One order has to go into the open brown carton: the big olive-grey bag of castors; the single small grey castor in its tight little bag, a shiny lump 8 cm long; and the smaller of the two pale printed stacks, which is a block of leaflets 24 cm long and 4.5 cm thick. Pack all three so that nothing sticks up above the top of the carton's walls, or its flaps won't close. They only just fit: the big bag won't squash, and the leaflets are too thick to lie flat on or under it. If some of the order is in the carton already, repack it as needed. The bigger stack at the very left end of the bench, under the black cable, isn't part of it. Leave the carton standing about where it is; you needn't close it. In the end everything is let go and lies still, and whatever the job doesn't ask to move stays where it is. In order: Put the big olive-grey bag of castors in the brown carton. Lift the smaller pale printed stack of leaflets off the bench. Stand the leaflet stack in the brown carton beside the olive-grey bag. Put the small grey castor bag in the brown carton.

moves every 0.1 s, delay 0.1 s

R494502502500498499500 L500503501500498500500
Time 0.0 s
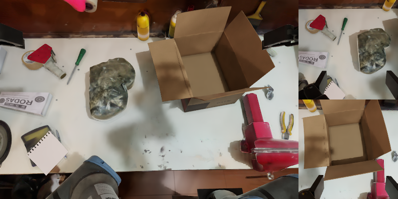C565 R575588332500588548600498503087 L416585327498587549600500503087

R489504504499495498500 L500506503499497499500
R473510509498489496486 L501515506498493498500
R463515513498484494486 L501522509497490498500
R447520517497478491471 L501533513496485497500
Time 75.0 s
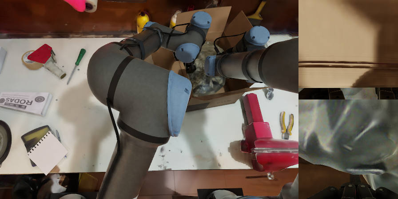C565 R595705397500597522458480588001 L546705395499600500482500598045

R494503500 L506502499
R494503501 L507501499
R494504501 L507501499
R494504501 L506501499
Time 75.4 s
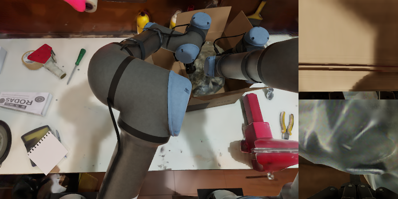C565 R595706396500597522458480588001 L546706395499600499482501598045

R494502501 L506501499
R494501501 L506500499
R494500501 L506500499
R494500501 L506500499
R494500501 L506500499
R494500501 L506499499
R494500501 L506499499
R494500501 L506499498
R494500501 L506499498
R494500501 L506499499
R494500501 L506499499
R494500501 L506499499
R494500501 L506499499
R494500501 L506499499
R496500500 L504499499
R497500500 L501500500
R499500500 L499500500
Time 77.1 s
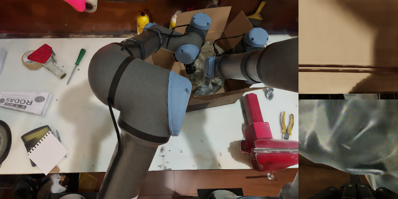C565 R595707396500598522458480588001 L546706395499600499482500598045

R500500500 L497500501
L497494501
L498489501
L499475500
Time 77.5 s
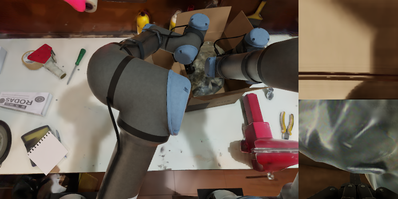C565 R596707396500598522457480588001 L546707395500600499482501598045

L500464500
L500451501
L499447501
R499499500 L498444501
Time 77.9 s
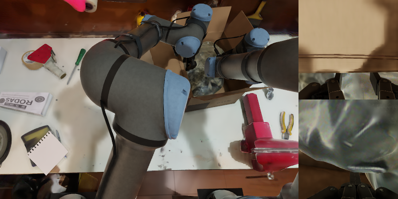C565 R595707396499598522457480588001 L545694395500600499482501598045

R497499500 L496444500
R493499501 L483449498501495500500
R489499500 L471454495501491500500
R486499501 L448465489501482500500
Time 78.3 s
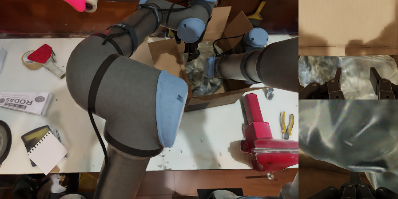C565 R594707396499598522457480588001 L542675394500600500479500598045

R484499500 L435471485500478500500
R484499501 L424476482500474500500
R484499500 L425475483500474500500
R486499501 L424476482501474500500
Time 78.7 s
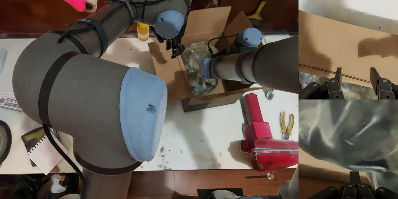C565 R588707397499598522457480588001 L519665389500600500453500588045

R486499500 L424476482501474500500
R491499500 L424476482501475500500
R493499500 L424476483500474500500
R500498500 L425479483499474499500
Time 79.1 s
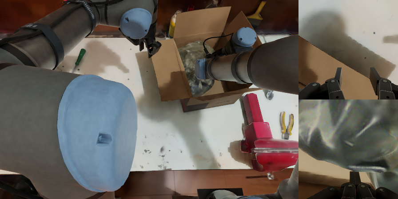C565 R584707397499597522457480588001 L492657382500600501427500569045

R502496500 L425483483499473499500
R508490499 L426488484498472499500
R512485499 L427491486497471499500
R510468499 L428496487496469498508
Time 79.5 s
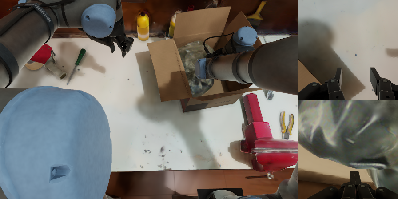C565 R584706397499598522457480588001 L468652377501600499410501545045

R505456499 L428499488495469497508
R500445499 L429503488495468497512
R499445499500499500499 L429505490494468497505
R496447497499494500514 L430507490494467497509
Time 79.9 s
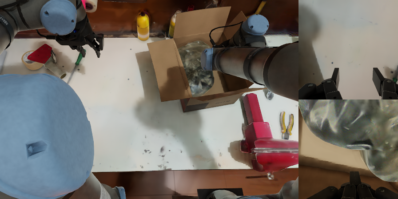C565 R586690396499598522457480588001 L439651373506600494400506502056

R494451495498488499507 L430507491493467496505
R491456493496481498520 L430507491494467496508
R490458492495478498508 L430507491494467496505
R488461490494473498528 L429507491494467497509
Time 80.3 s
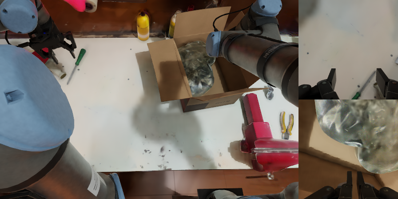C565 R584675395498598519446482582009 L417654370513599490407509465063

R486463488493470497517 L429508491493467496505
R485465487493467497533 L429508491493467496509
R485466487492466497526 L430508491494467496505
R486466487492466497534 L430508492494467497509
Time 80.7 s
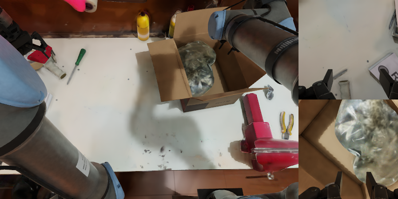C565 R579662391495599509419491558037 L391656366522597489429508430072

R485465487492466497526 L431508492494468497505
R487468488494470497529 L432512492494471496508
R488471490494473498517 L434515492495475496500
R492480493496481498517 L436521493495480495505
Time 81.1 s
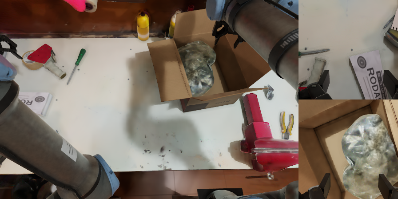C565 R573649385497600497401498517077 L363660363531595493467504406083

R495486495497487498506 L438524493496483495500
R499494497499495499500 L440529494497488495500
R500496499 L442532494498491495500
R501498500 L445536495498495495500
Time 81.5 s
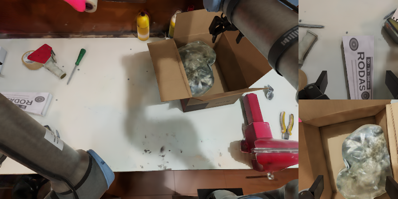C565 R571644384500600493400500502088 L341669361538593495486501401086

L446539495499498494500
L447541495499500494500
L447541495500500494500
L453537496499500495500
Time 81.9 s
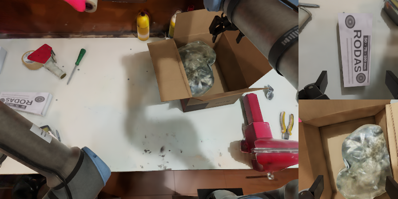C565 R571644384500600493400500502088 L324681360544590495489500401086

L458533496499500495500
L470523497499500497500
L479516497500500498500
L491507498
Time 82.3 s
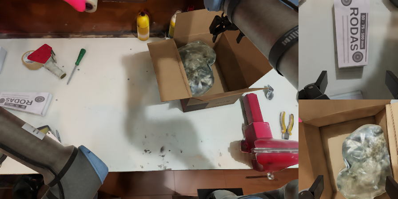C565 R571644384500600493400500502088 L308694358549587494489500401086

L496503499
hold
hold
L502505499
L504509499
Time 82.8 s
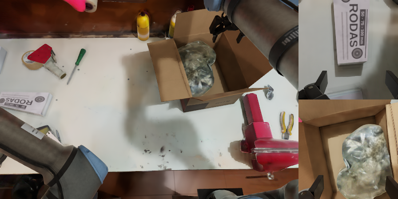C565 R571644384500600493400500502088 L306695358549587494489500401086

L509520499
L513528500
L518539500
L520544500
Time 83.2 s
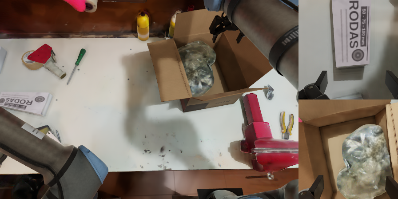C565 R571644384500600493400500502088 L309702358549587495489500401086

L521540499
L520532499
L519522498
L518518499
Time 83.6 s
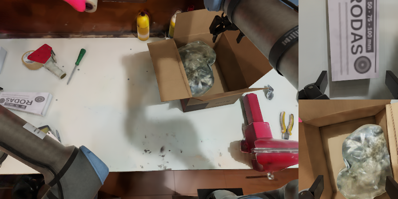C565 R571644384500600493400500502088 L316716357549587494489500401086

L518514498
L517511499
L516509499
L514508500
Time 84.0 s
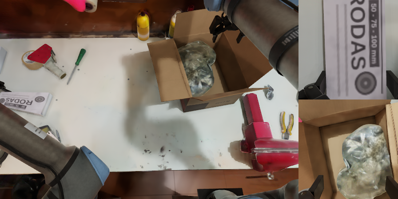C565 R571644384500600493400500502088 L323722357550587494489500401086

L510505500
L507503500
L503500500
hold
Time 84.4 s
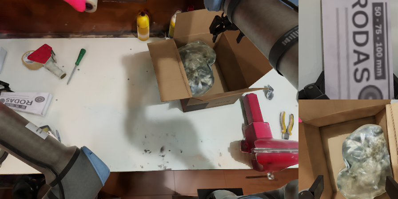C565 R571644384500600493400500502088 L326724356550587494489500401087

L500498501500499500460
L500498501500499500460
L500498500500500500460
L499499500500500500460
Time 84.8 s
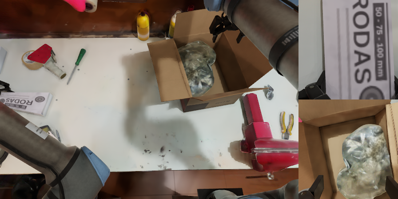C565 R571644384500600493400500502088 L327724356550587495490500401085

L499499500500500500460
hold
hold
hold
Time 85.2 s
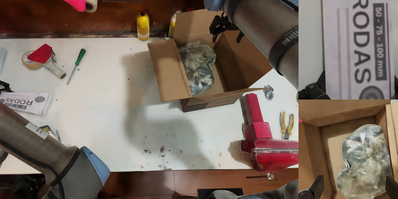C565 R571644384500600493400500502088 L327724356550587494489500401084

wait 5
L501496500
L502493500500500498490
L503481500500500496490
L504473501500500495490
L506462502499500494490
L508457503499500493490
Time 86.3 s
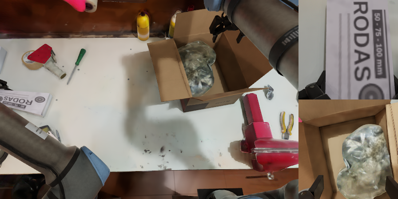C565 R571644384500600493400500502088 L328717357554584494490500401084

L514453504498499492490
L520454504497498492490
L531454506493497493490
L539453507491496493490
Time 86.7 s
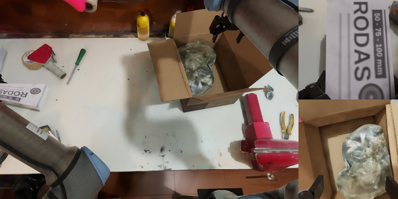C565 R571644384500600493400500502088 L333701357562578493492497400084

R496500498501497499500 L547454508490496493490
R491499496503494498500 L549455508490495493490
R478497490506486496500 L553459507489496494490
R468496485509480495500 L556462505489496495490
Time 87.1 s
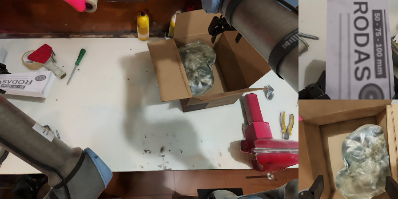C565 R570644383501600494400501499088 L346687360568572488496487401084

R456494479511473493500 L560468503489496496490
R452493477513470492500 L563471501489495496490
R449493476513468491500 L567477499489496497490
R449493477513468491500 L569480498489496497490
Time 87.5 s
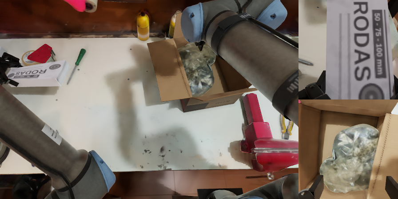C565 R554641376509599512407513466088 L370674361573565481501472404084

R449493477513469491500 L571484497489496498490
R449493477513469492500 L571484497489496498490
R449493476514468492500 L571485496489496498490
R448493477513468491500 L571484497489496498490
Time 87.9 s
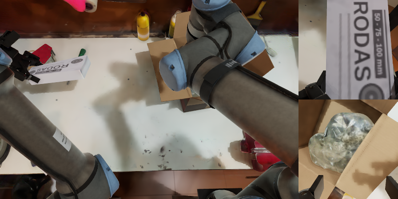C565 R535638368511594532429530436088 L395668360576561476505458409084

R448492476514468491495 L571485496489496498490
R448493477513469491495 L572484496489496498490
R448493476513468492495 L572485496489496498490
R448493476513469491500 L572484496489496498490
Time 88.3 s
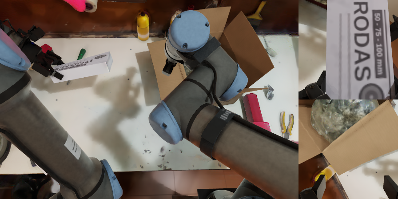C565 R516635359504586551463549421083 L420662359579555472508446416084

R448492476514468491500 L571485496489496498490
R448493476514469491500 L571485496489496498490
R452494478512471492500 L564487496490497498490
R457495479511474493500 L557488496492497499490
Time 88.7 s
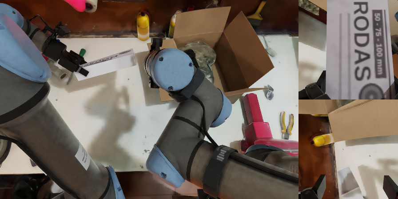C565 R500632352492577563496563422083 L442658358581550470511436424084

R470496485508481495500 L539491497494498499490
R480498490505488496500 L527494498496498499490
R492500496502495498500 L512497499
R497501498 L506499500
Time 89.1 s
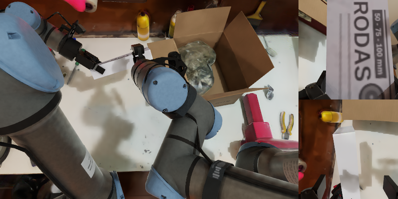C565 R487630346480571567520570432083 L458654358582547468512430430084

hold
hold
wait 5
R498503503
R497505507500499499500
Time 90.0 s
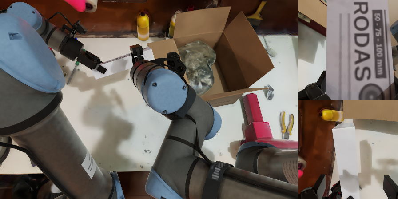C565 R486631346479571568522571433083 L460654358583546468512429430084

R493511516500497497500
R490514522501495495500
R488518526501495495495
R489519526501496496495
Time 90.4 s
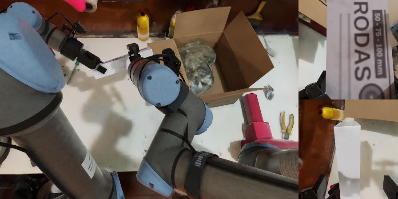C565 R484635351479571567527570434083 L460654358583546468512429430084

R492517522500498498492
R494516518
R496512513500500500495
R496511511
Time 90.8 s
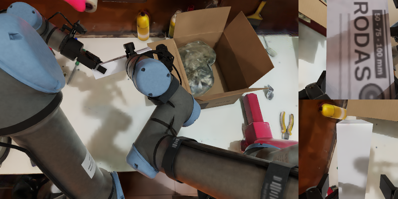C565 R481641359480572567531569435075 L460654358583546468512429430084

R497507507
R498504505
R498501503
R499500502
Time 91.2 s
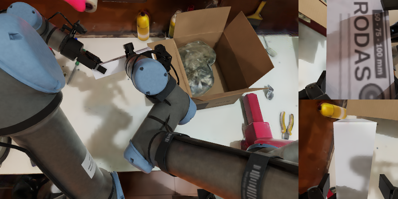C565 R481644361480572567531569435073 L460654358583546468512429430084

R499499501500500500460
R499499500500500500460
R499499500500500500460
R499499500500500500460
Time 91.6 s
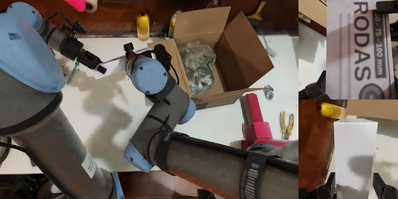C565 R481644361480572567531569435057 L460654358583546468512429430084

R500499500500500500460
R500499500500500500460
R500499500500500500460
hold
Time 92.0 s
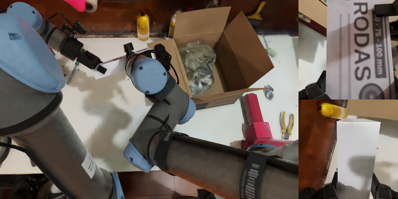C565 R480644361480572567532569435045 L460654358583546468512429430084

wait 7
L500500500500500500514
hold
hold
hold
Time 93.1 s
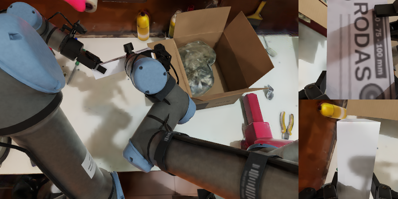C565 R480644361480572567532569435045 L460654358583546468512429430087

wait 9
L496500500
L493499500
L483498501
L477496501
